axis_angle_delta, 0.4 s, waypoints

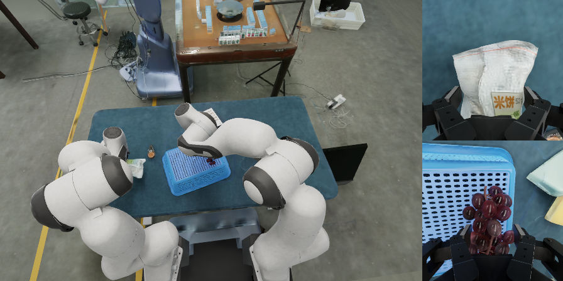R 475 25 150, -4 -29 -96, 33 -91 26, 54. L 414 486 83, -4 23 -97, 99 -15 -8, 80. Camera -32 4 1146, 48 0 -88, -2 -100 -2

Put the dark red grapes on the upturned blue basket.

right position: 0.1 0.1 -1.2; rotation: 0.03 -0.10 0.99 1.2; gripper: 1.4
left position: 0.0 0.0 0.0
